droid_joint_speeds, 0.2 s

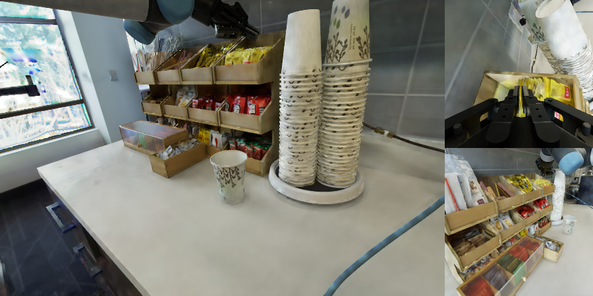R joints -190 -70 77 -144 -128 70, 731 -152 385, 46 -70 -54, -82 -12 -56, 5. Camera 208 -516 327, 66 65 -38, 67 -74 -10

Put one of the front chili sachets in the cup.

[-0.21, -0.44, 0.55, -0.21, 0.56, -0.87, 0.94]
